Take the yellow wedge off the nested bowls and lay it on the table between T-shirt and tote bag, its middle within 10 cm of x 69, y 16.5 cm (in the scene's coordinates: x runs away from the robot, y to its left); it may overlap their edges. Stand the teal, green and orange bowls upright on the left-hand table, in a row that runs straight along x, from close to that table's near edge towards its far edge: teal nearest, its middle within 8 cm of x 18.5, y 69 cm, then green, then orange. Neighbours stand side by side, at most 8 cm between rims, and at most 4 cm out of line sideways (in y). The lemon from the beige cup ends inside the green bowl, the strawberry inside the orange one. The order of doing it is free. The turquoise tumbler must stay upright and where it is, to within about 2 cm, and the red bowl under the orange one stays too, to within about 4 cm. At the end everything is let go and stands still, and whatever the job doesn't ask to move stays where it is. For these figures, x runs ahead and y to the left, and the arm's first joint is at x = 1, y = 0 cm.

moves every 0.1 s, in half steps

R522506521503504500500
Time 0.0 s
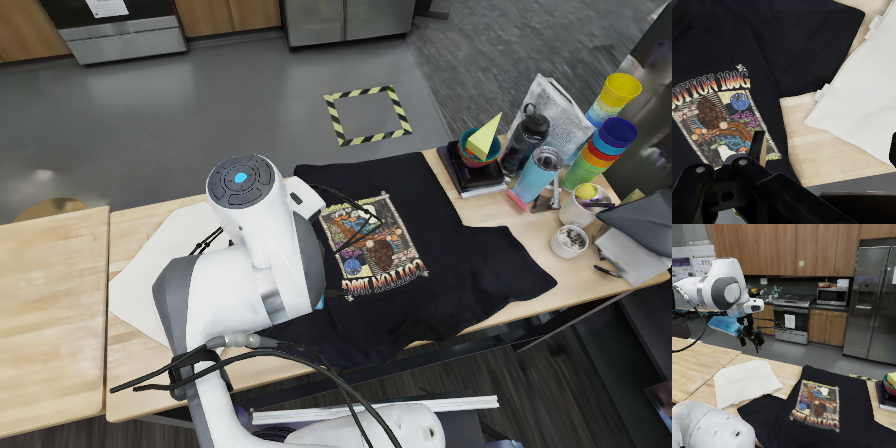C561 R478669325500599515400499501088e517616202

R543512539504506498500
R580524574507512498500
R609534598508514496500
R630542617509516494500
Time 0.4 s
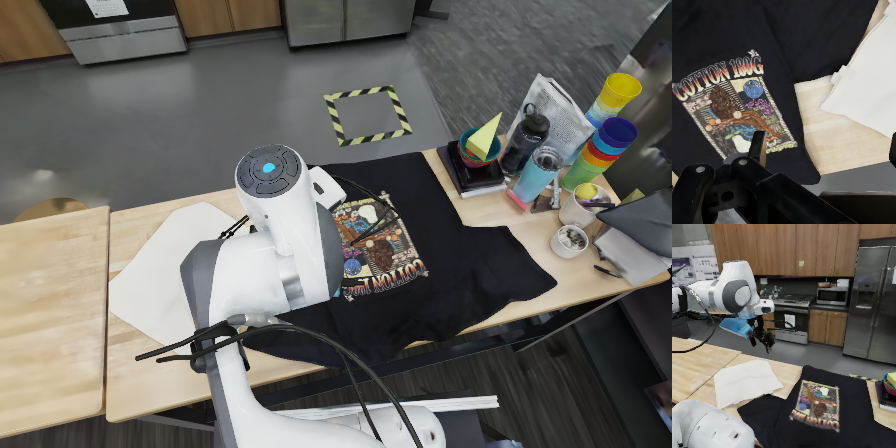C561 R485671332501598518400500506088e515614204

R638544623509516494500
R639544625510516493500
R637544624510516493500
R636542626510516493500
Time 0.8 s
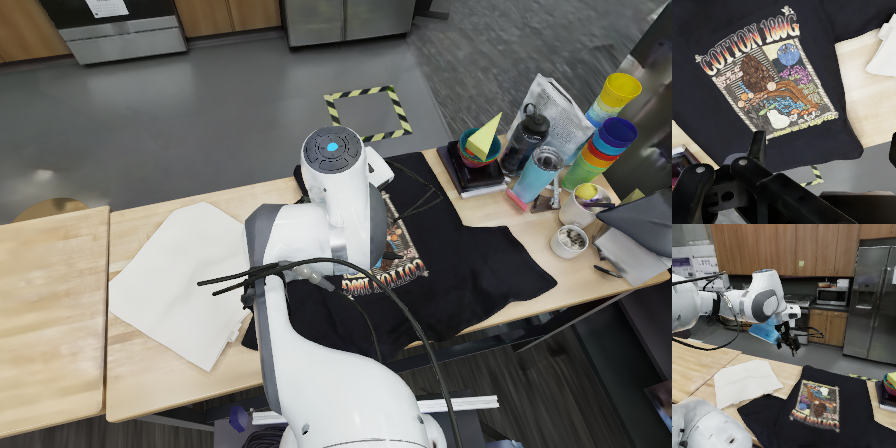C561 R507678352505597524402501518088e510607217

R636540626509516494500
R638536630509516494500
R638536633509516494500
R640536637509514492500
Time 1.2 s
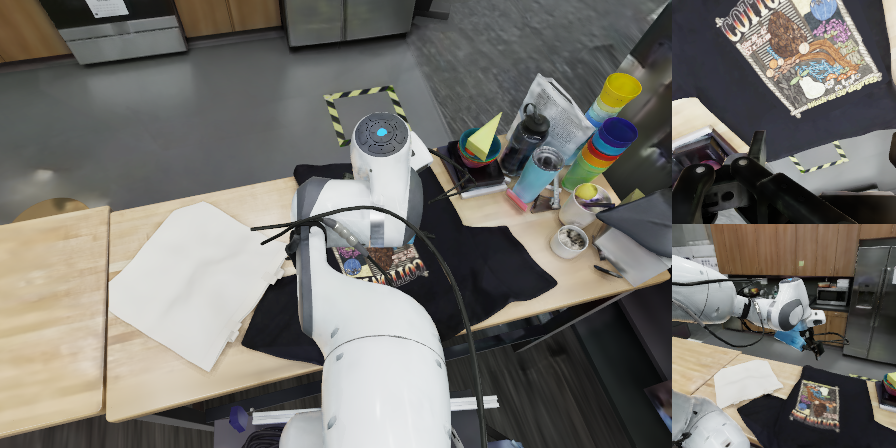C561 R524683367509595529404501526088e509601231

R640538637509514492500
R642538638509516492500
R642538638509516492500
R643538639509516492500
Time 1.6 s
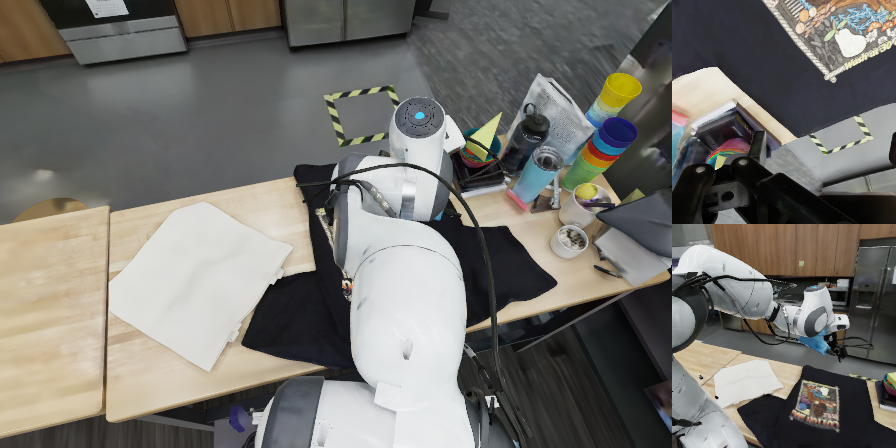C561 R546690387514593534407501536088e512599254

R643538639509516492500
R645540640509516492500
R644540642510516493500
R644540642510518493500
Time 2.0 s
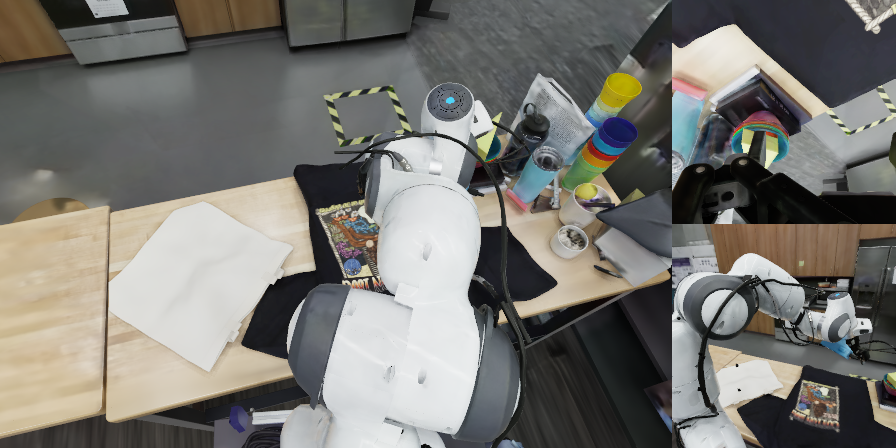C561 R566695404521591537410502544088e517602275

R643542643511518496500
R641542645511520496500
R640542647512520497500
R640546647512520497500
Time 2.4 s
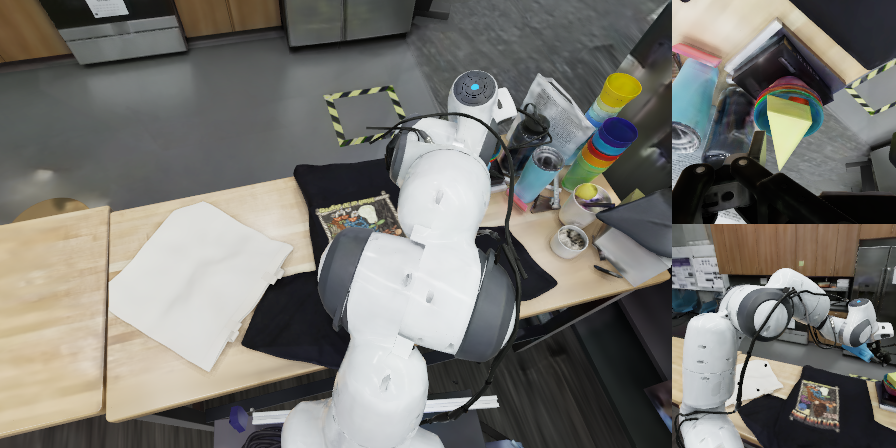C561 R585701422526588539415502552088e524611294

R640550647512520497500
R629568641512516497500
R619586635510514497500
R591592612508510499500
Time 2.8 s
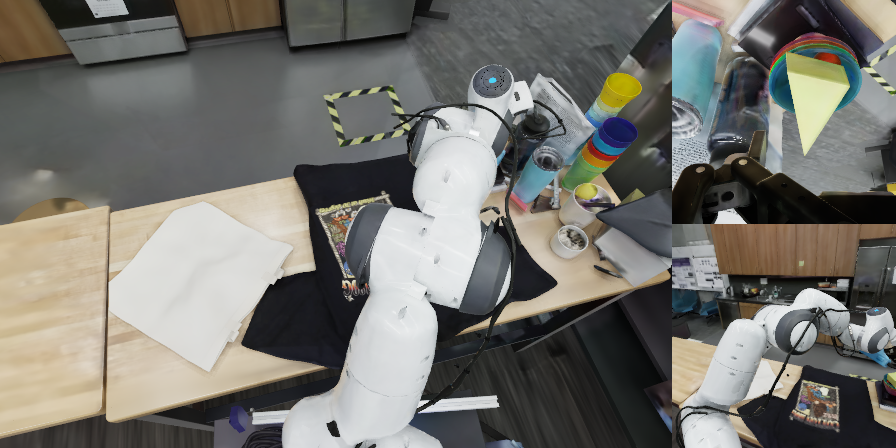C561 R601709437531586540418502558088e531624309

R570588594506506499500
R544558565504504501500
R525526543504504501500
R514502528505502504500
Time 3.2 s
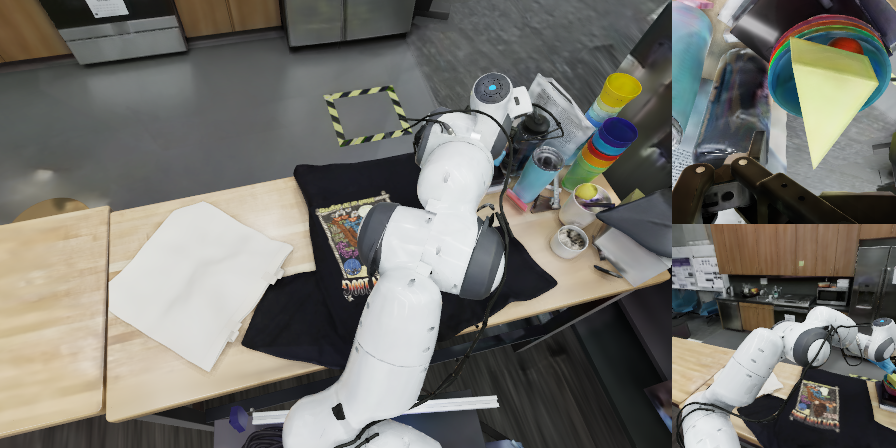C561 R609721447533585541420502559088e536639319

R507492518
R506492509
R502498504
hold
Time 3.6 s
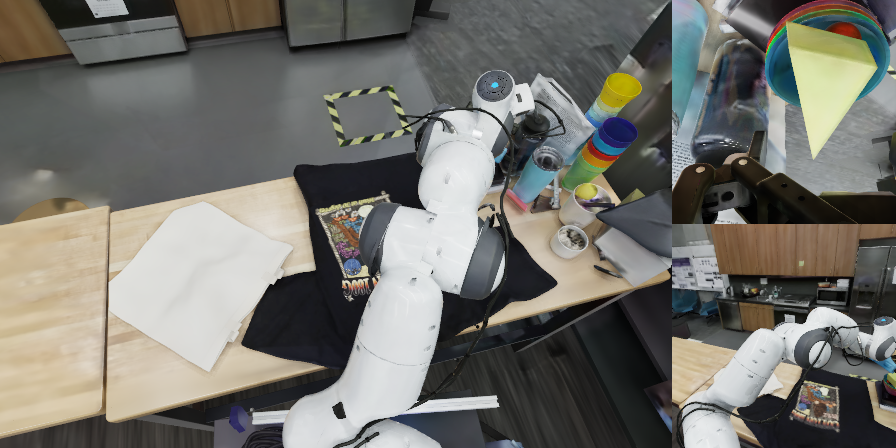C561 R610719448533585542420500560088e537640319

R500506500
R497504500
R498502499
hold
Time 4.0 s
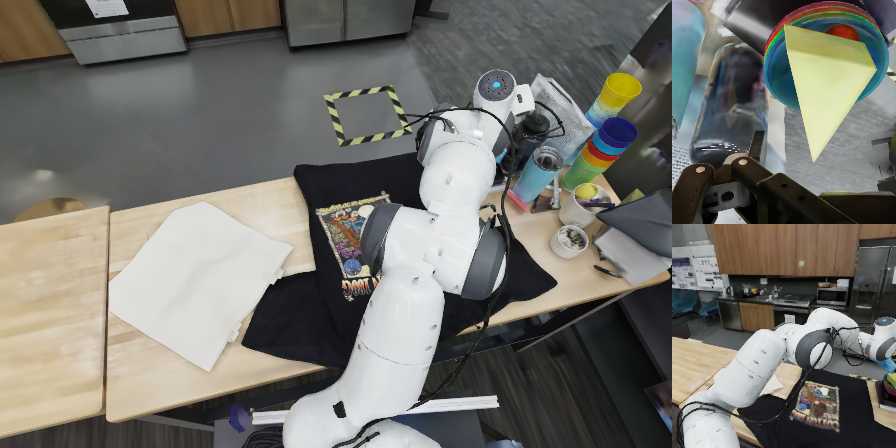C561 R610720448532585542420499561088e538641319

hold
hold
hold
R503522510497502500500
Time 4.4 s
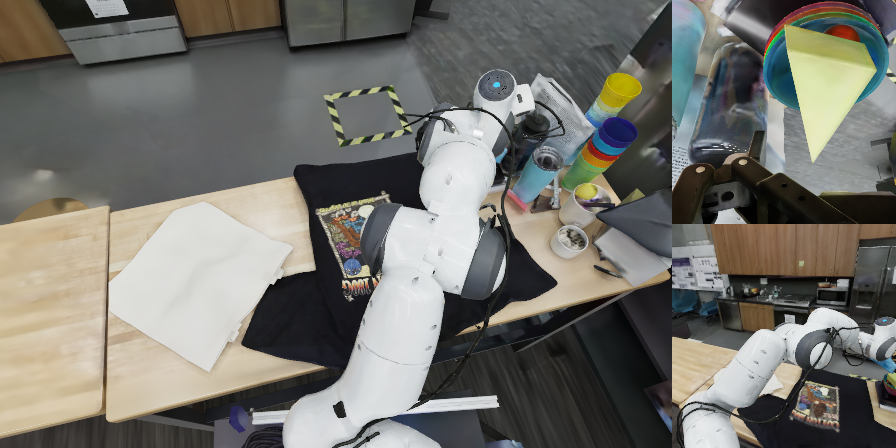C561 R610720448531585542420500560088e538641320

R506546519496504502500
R515572534496504502500
R523592547496504502500
R527588547
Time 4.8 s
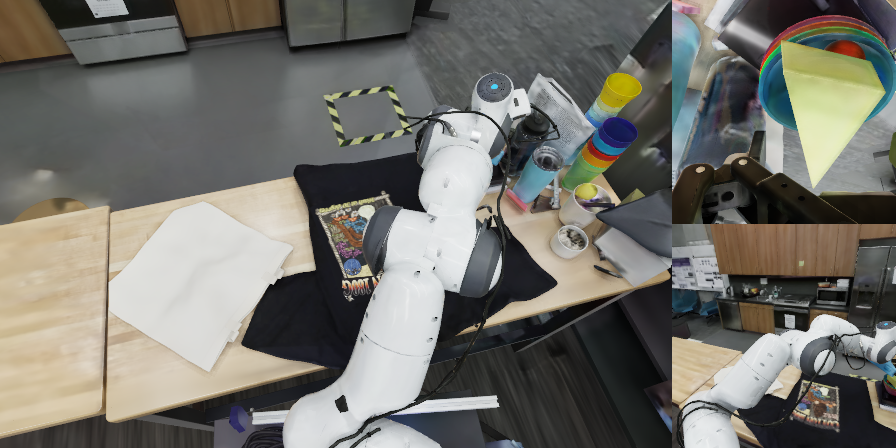C561 R610729451530587538420501560088e539649323

R530576547
R524546538
R517522528506504499500
R508502519506504499460
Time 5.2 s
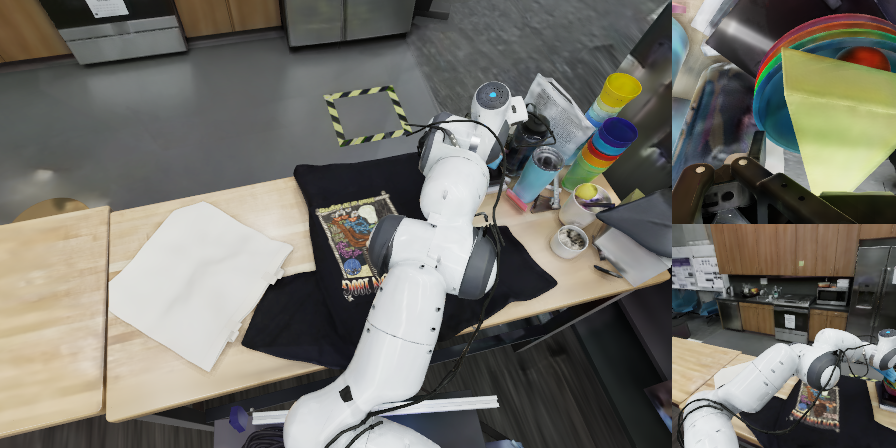C561 R614738454530587538420501560087e542660326

R502494514503504500460
R498492509503504500460
R498496506503504500460
R499502504500504500460
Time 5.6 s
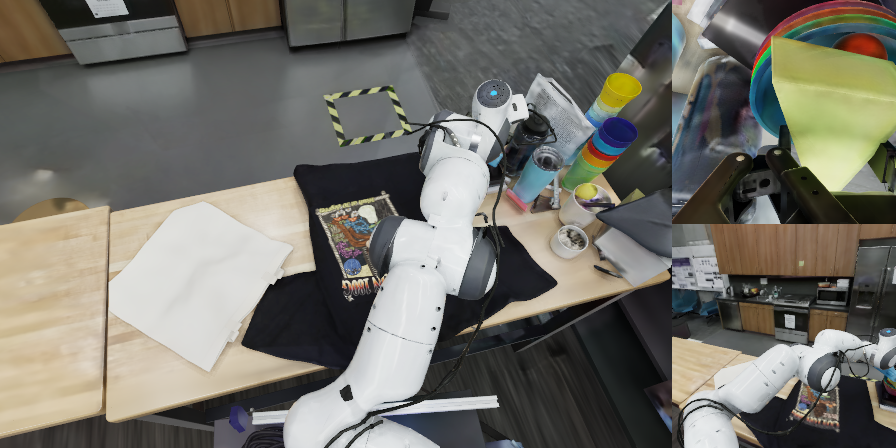C561 R614736456530587539421500561051e543662326

R499504502500502500460
R499504502500502500460
R500504500500502500460
R494478491498500499460
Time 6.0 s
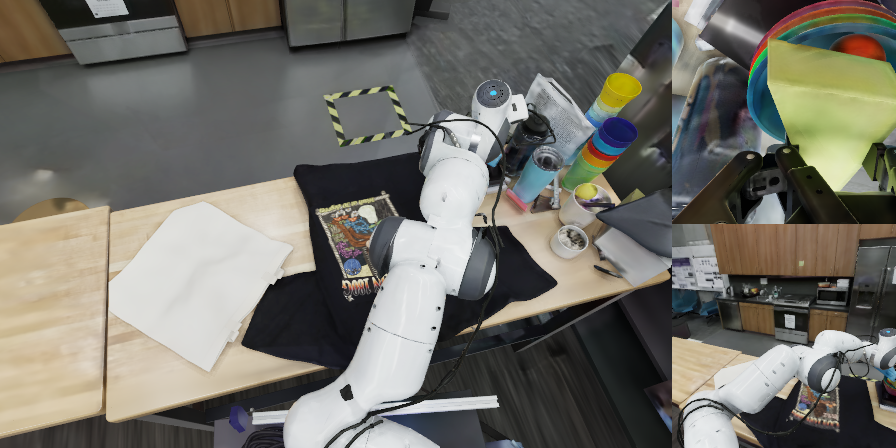C561 R614737456530587539421499562046e543662326

R492452481
R486428472
R483408460
R484426458
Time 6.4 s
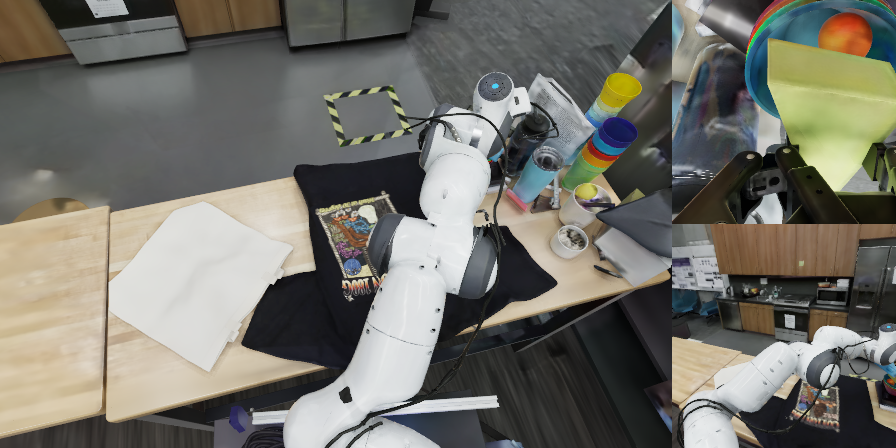C561 R613729456531586541421498562046e542658325

R487452458
R490478460494500498490
R492496464494500498490
R494500468
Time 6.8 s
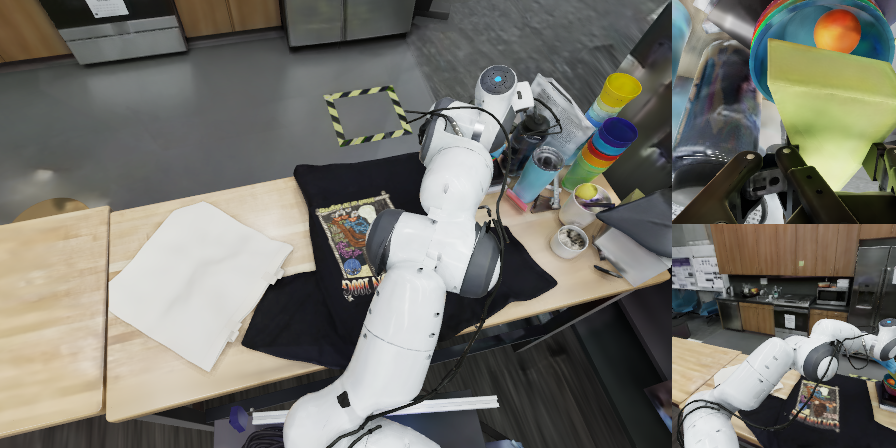C561 R612724455530586540422498562046e540652324

R497500473
R498506476
R499518477
R500526483
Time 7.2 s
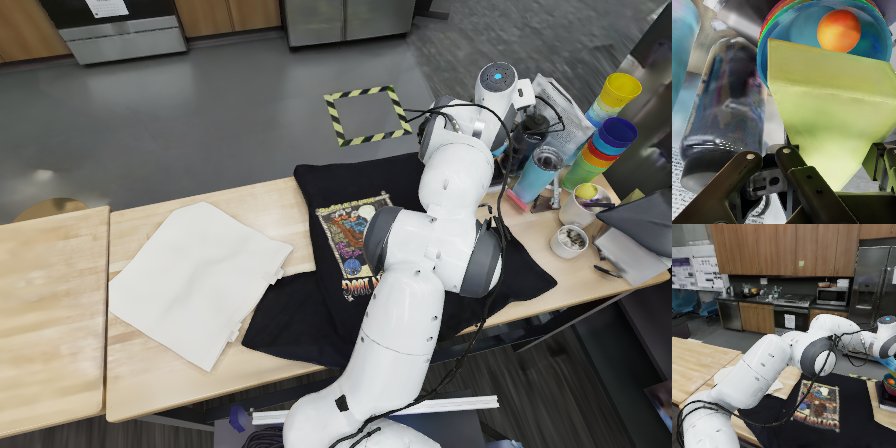C561 R612721452531586540421500562046e539648322

R500528490
R500520497
R500508503
R502500507
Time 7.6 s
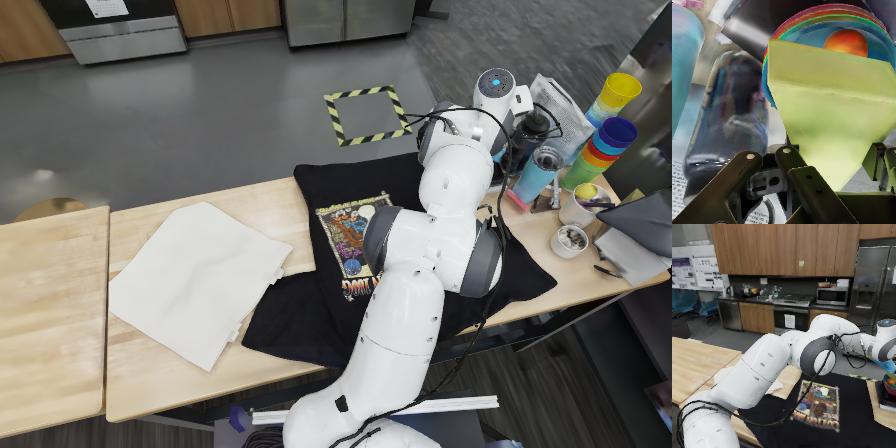C561 R611725450531587538421501562046e539647322

R502496507
R502496507
R502496507
R502496507
R502498507
R504500505
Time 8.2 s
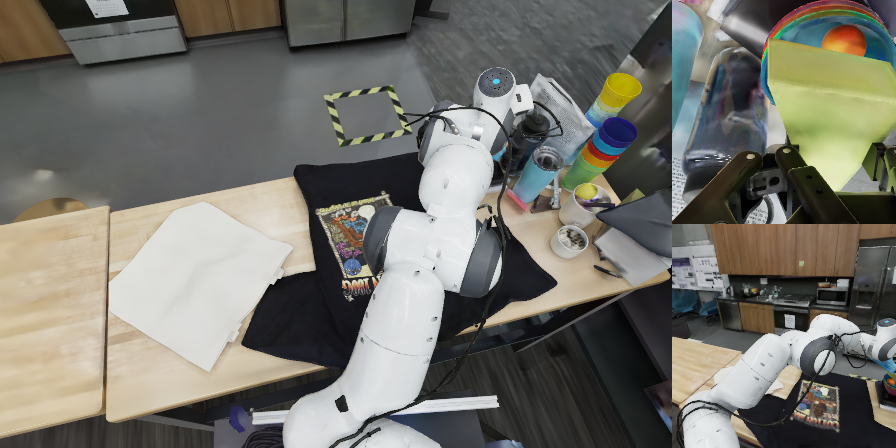C561 R611724451531587539421500562046e539647322

R502502504
R503504502
R502506501
R502506501
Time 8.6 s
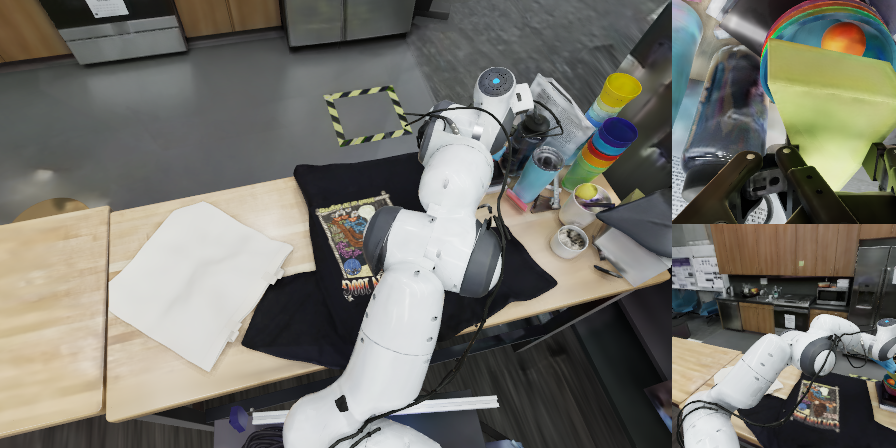C561 R611724451531586539421500562046e539648322

R502506501
hold
hold
R472502491
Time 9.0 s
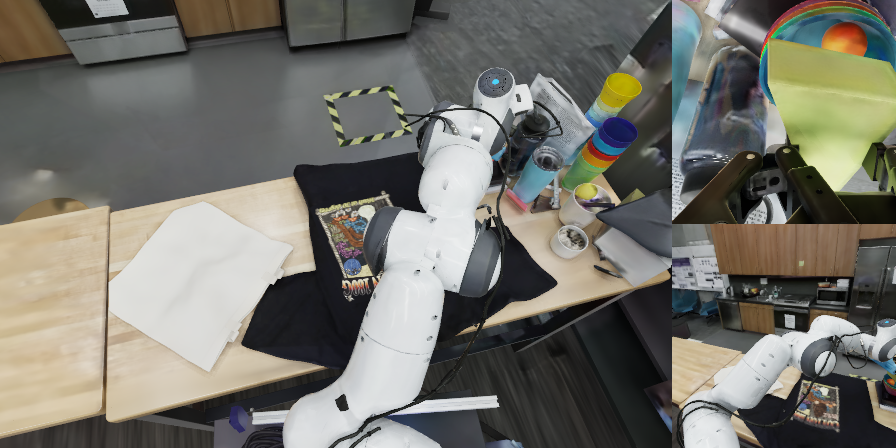C561 R612725452531586539421500562046e539648323

R442504484
R393508473498500503490
R351508459
R323506443
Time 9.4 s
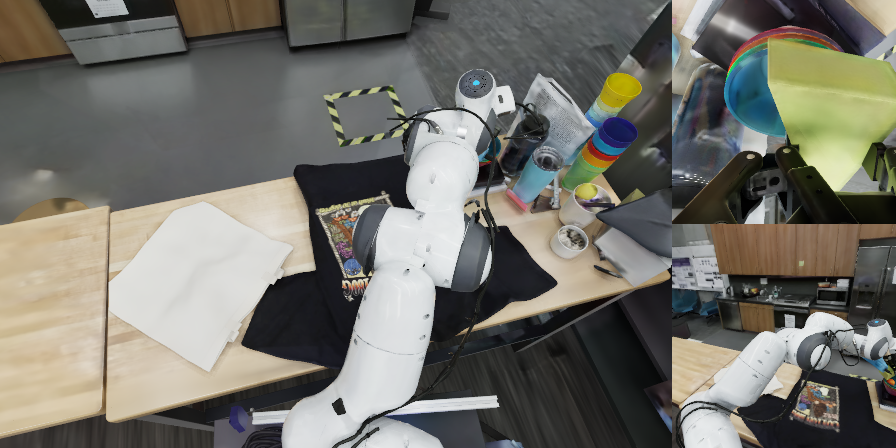C561 R599727453531587539422500562046e533645323

R311504429499500504490
R308504417
R311504412
R314504409498500506490
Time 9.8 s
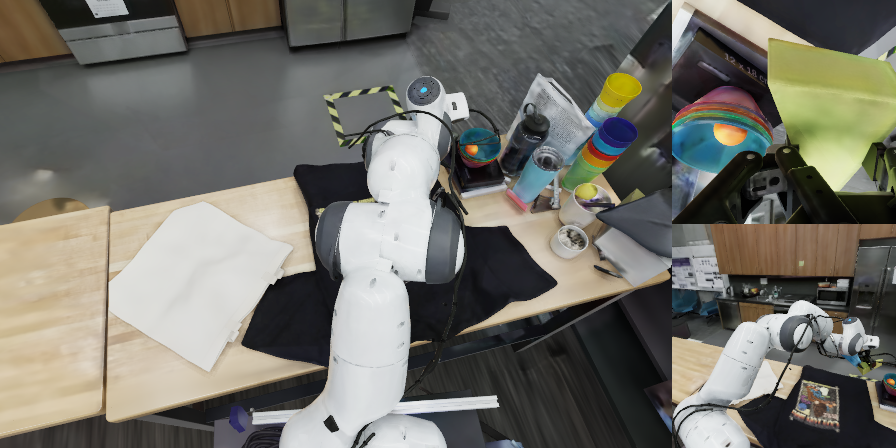C561 R571729449530587538422500562046e519634320

R314506409
R317506411498500506490
R318506412
R319506415501498506490
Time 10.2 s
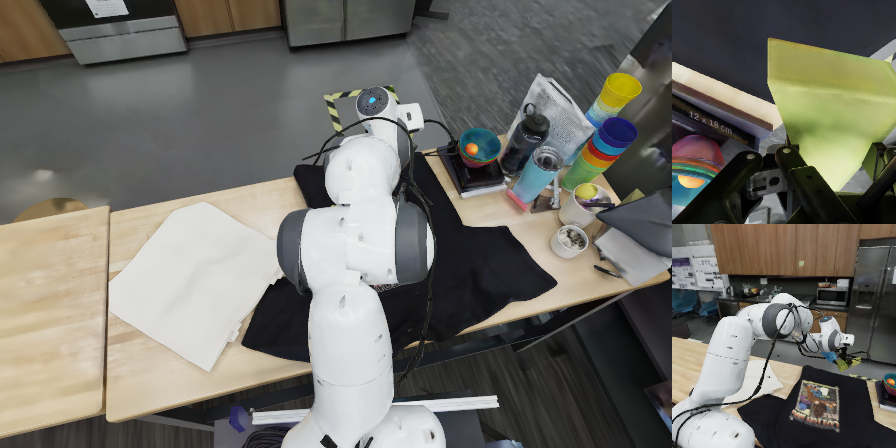C561 R544731441529588536422500563046e506627314

R321508419502498507490
R321508422502498507490
R323508423502498507490
R324508424501498506490
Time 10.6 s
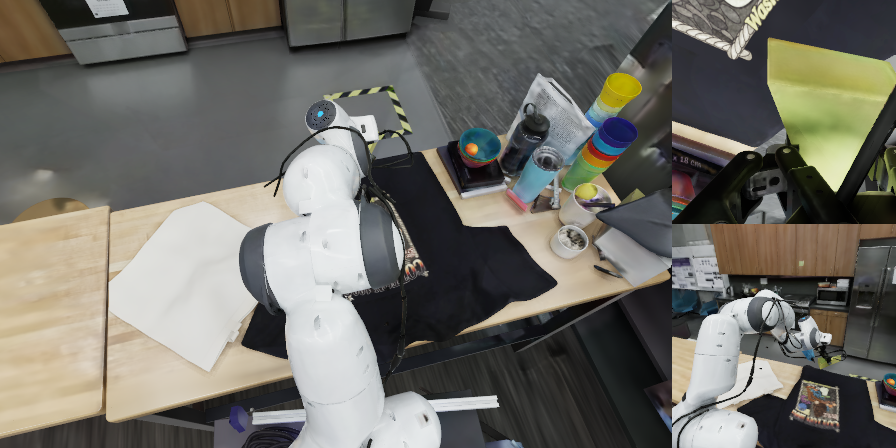C561 R520734435528589537422499562046e497623309

R324508424500498507490
R328508427500500507490
R330510426498500506490
R341522429496500505490
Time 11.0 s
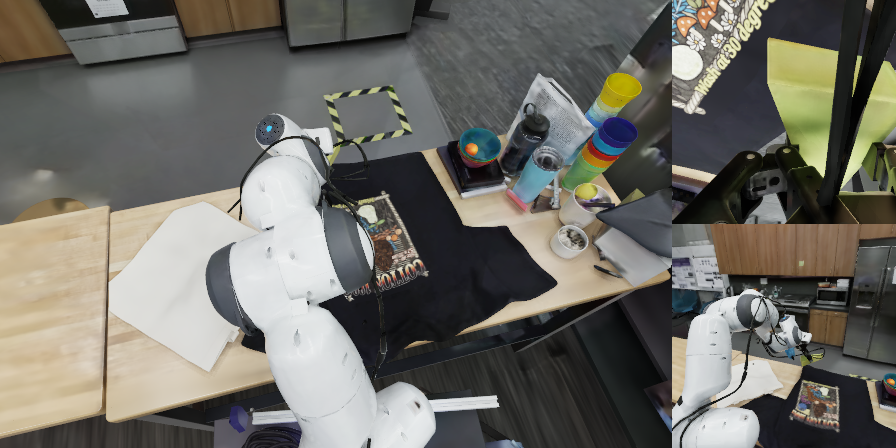C561 R492736429526589538422496562046e487622305

R348534432496500505490
R367560441
R381582449
R401606462
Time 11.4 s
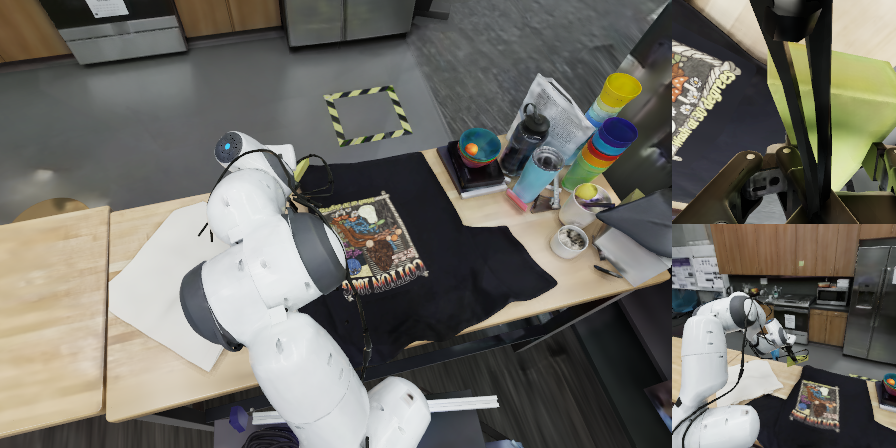C561 R469742421524590537422495562046e479624302

R412620474
R430620488
R440616497
R459590502
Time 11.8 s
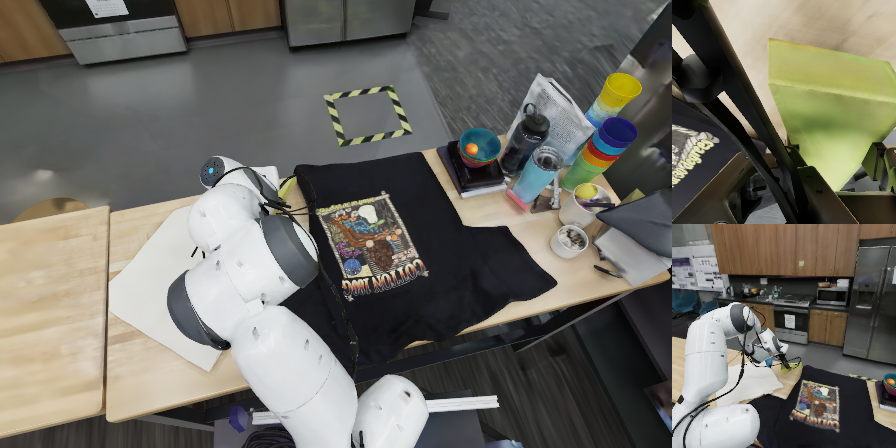C561 R458761417526590536422498563046e470634305

R473568503
R483536502501498506490
R486516499500498507490
R487504498500498507490
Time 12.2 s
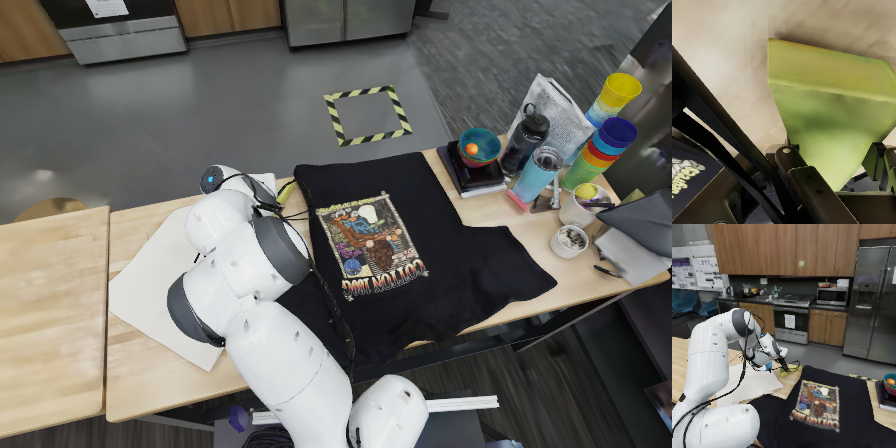C561 R456767419527589537422498562046e467639308

R488502496500498507490
R490504493500498507490
R490506493500498507490
R492506491498498506490
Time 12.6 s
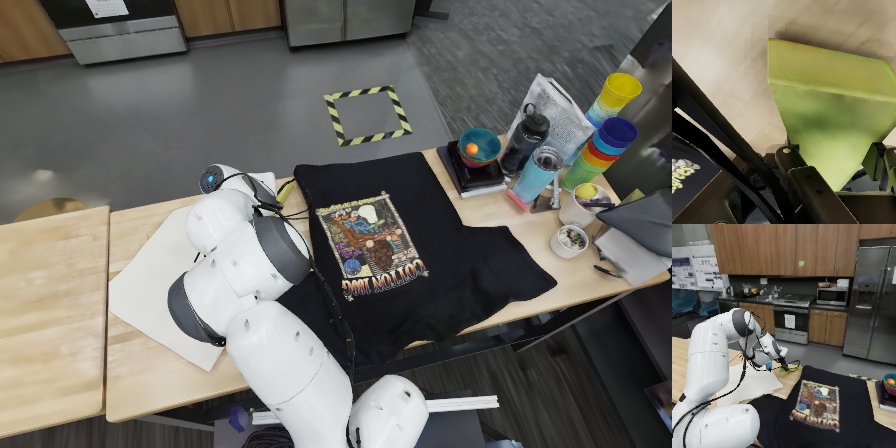C561 R455767419526589537422497562046e467640308

R496506489
R498504489
R498502489
R500500490
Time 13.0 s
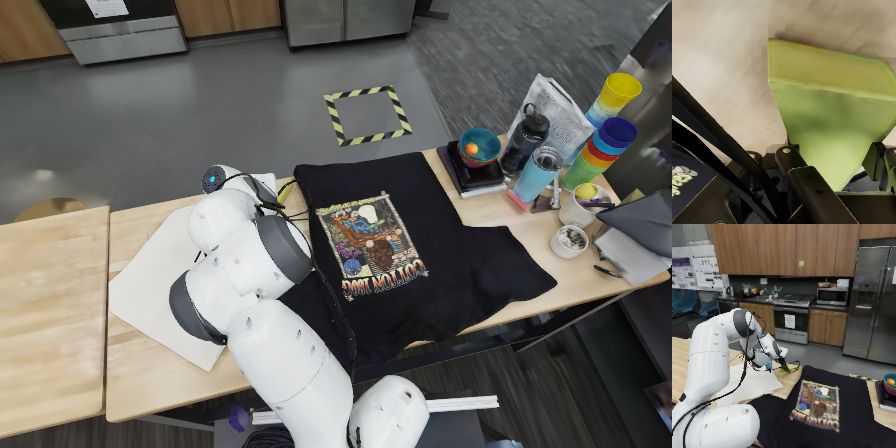C561 R455768419524590537422495562046e468640308

R500500490
R500498493
R500496493
R502496494
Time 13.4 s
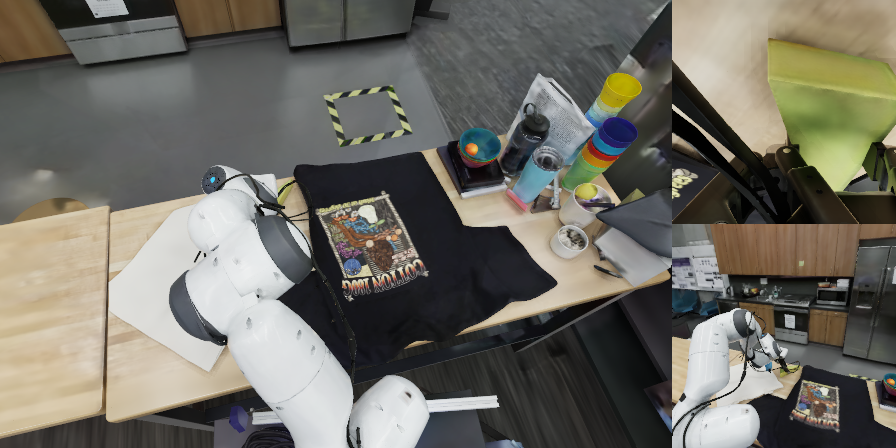C561 R455768418524590537421496562046e468639308

R501496496
R502496497
R503496500
hold
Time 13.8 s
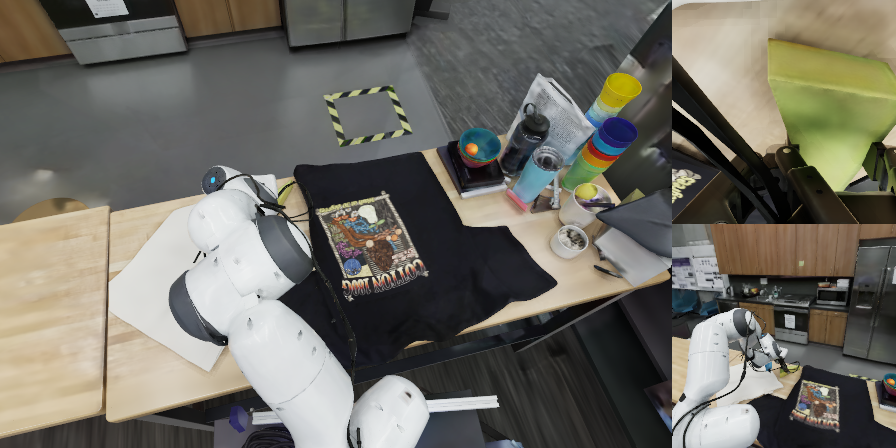C561 R455768418524590536421496562046e468639308

hold
hold
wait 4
R500498503500502500526
R500498503500502500526
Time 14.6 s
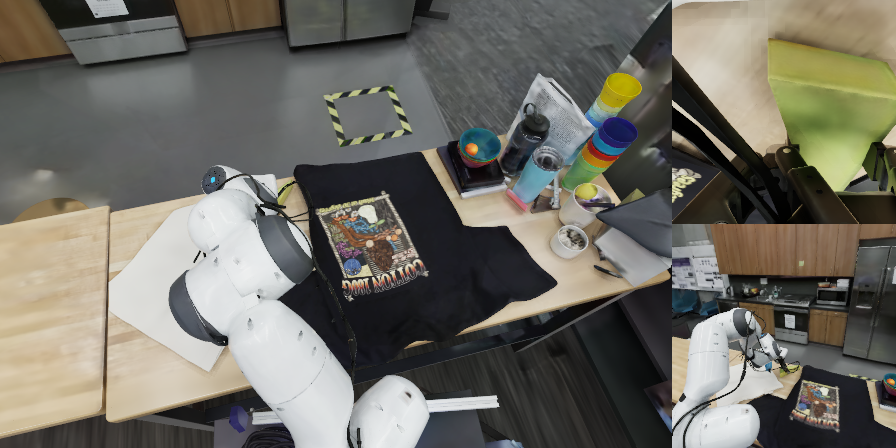C561 R455767418524590536421496562050e468639308

R500500503500502500526
R502500501500500500518
R498476496500500500509
R494450491
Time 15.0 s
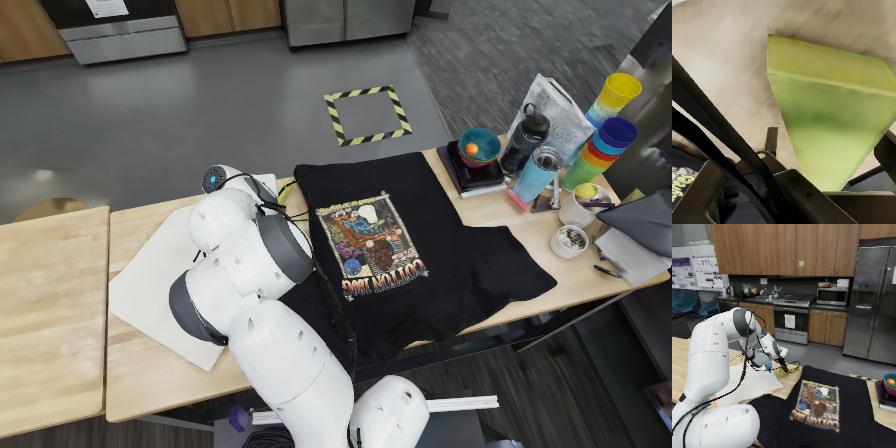C561 R455766418523590537422495562072e469637307

R511408486502504501500
R529374477500506503500
R583382479501514508500
R632404483502520514500
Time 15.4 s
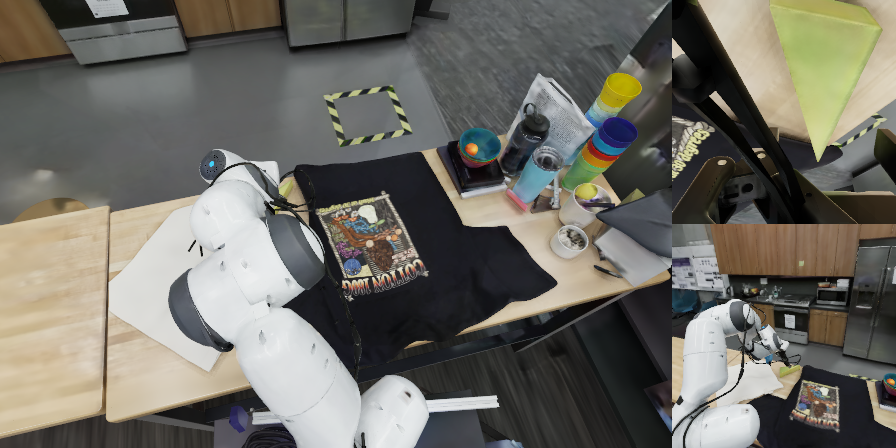C561 R459751419523590537425492565072e474629303

R668434488502524517500
R684454494503526520500
R680462502506524522500
R671462505508524523500
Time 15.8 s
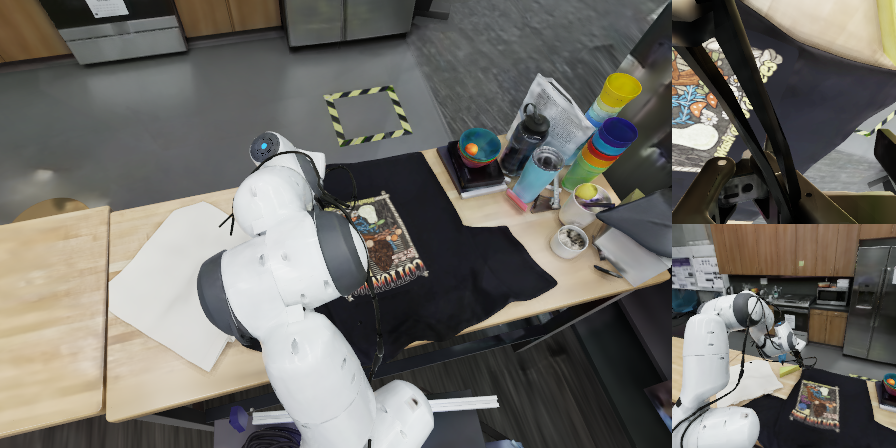C561 R488743419521592534436486576072e487620302

R662460506509524524500
R657458510509524524500
R656456511509524524500
R656454514511524523500
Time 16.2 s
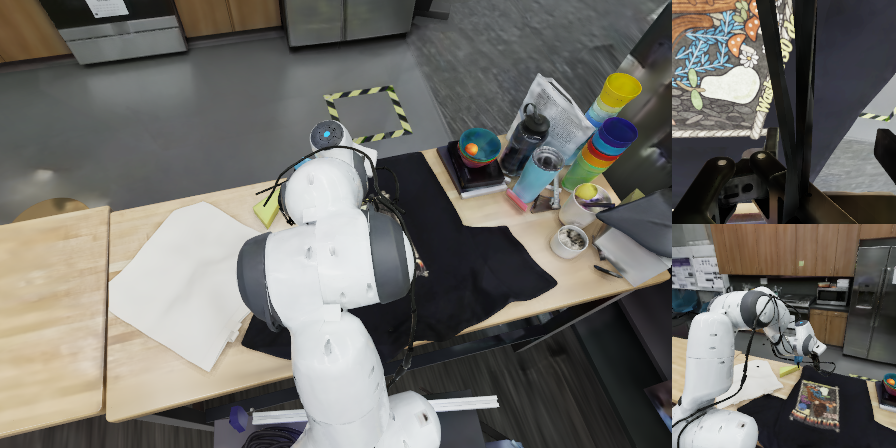C561 R515737421515593534449478583072e500616302

R660454516511524523472
R660456519512526521472
R662456523512526521476
R664458527510526520486
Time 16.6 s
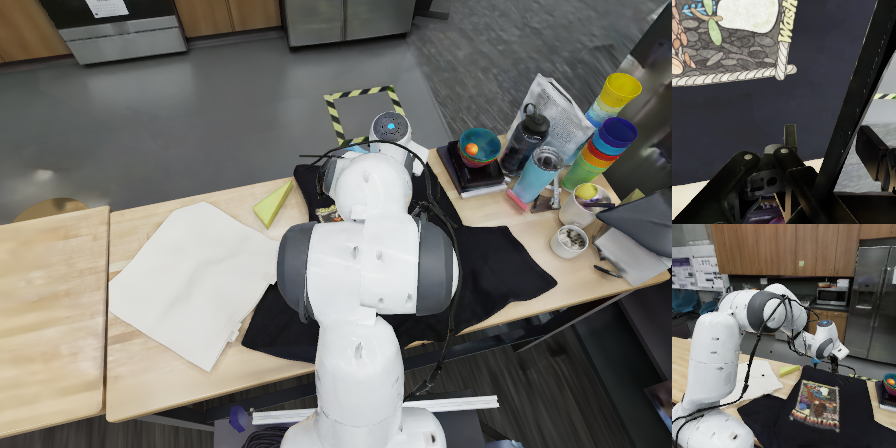C561 R541731422510592537464469588046e512614301

R665460530507526520500
R666460531506526522500
R667462537506526522500
R672468540506528522500
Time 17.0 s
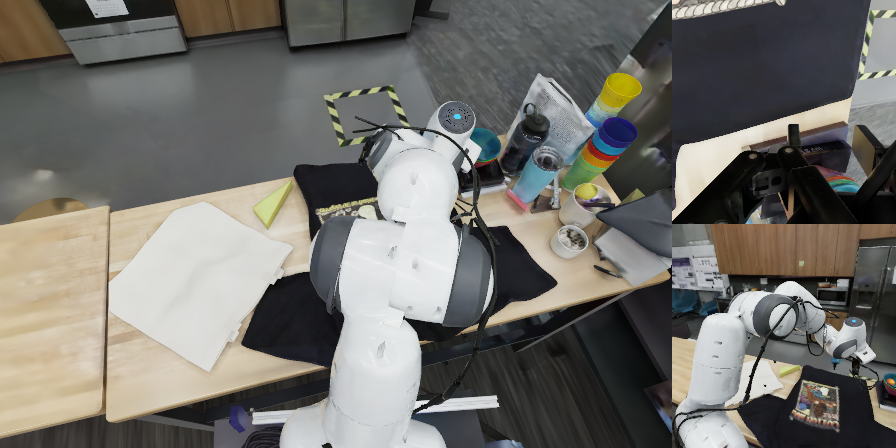C561 R567722422505592539481462591044e522615301

R675478546507528520500
R679484548506528519500
R675512556504522518500
R671536562504518515500
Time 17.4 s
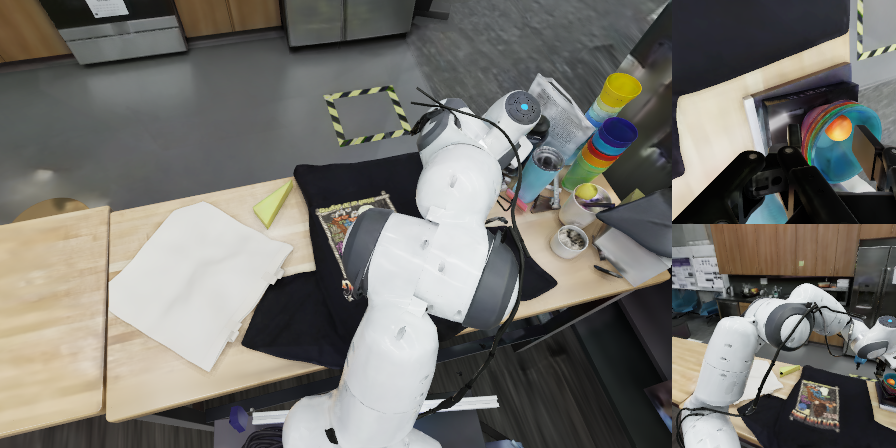C561 R592717425502591541496459591044e531620304

R642560563503512510500
R613574562501508506500
R569564554
R537546545
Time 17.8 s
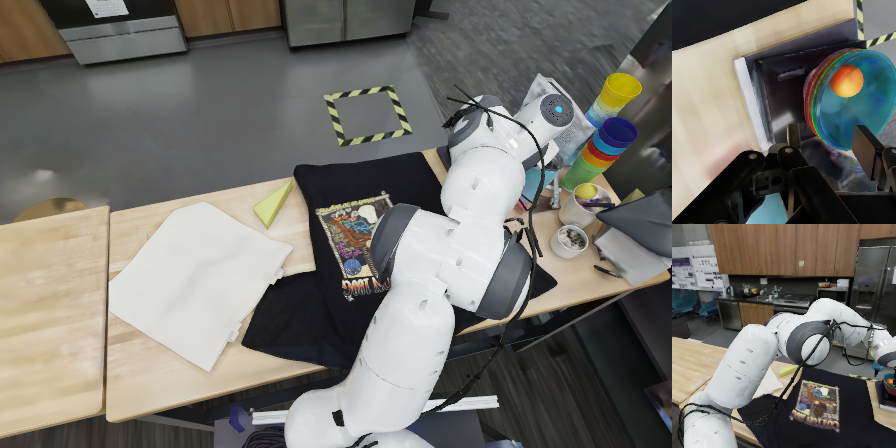C561 R608723429501591541501459591044e540630311

R517528535
R509516524
R510512517
R510514513
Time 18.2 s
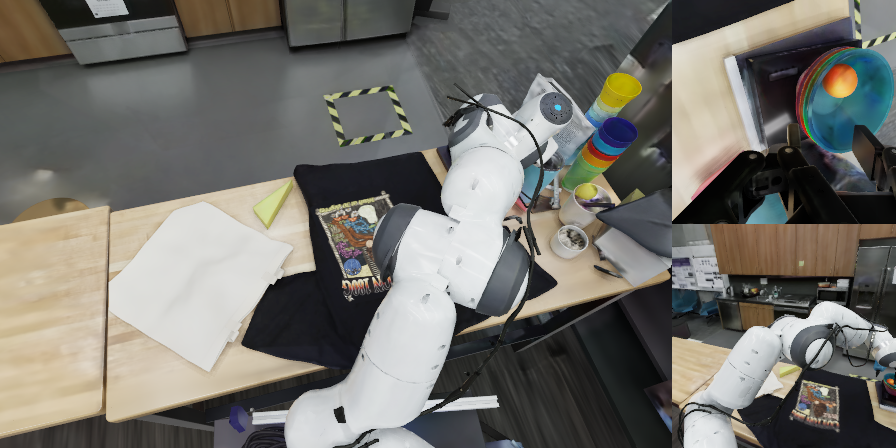C561 R608724432500591542500458591044e541633313

R511516508
R510516507
R505512504
R502504501
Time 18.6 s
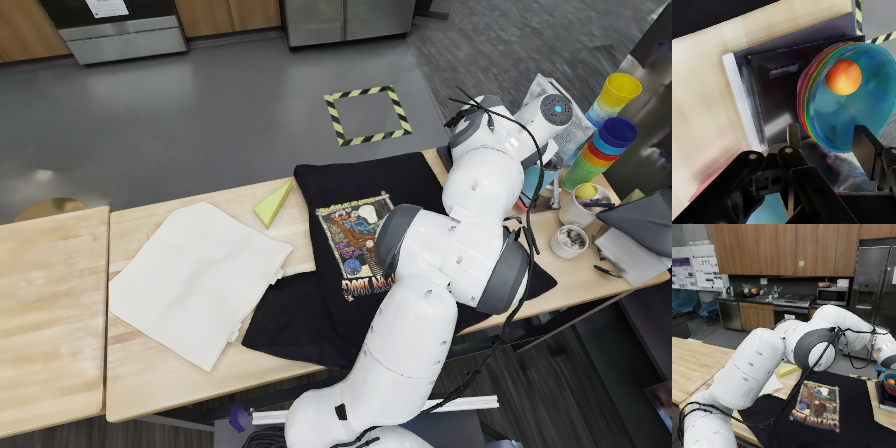C561 R610726433500591542501458591044e542635314

hold
R498494499
R497494498
R498496496
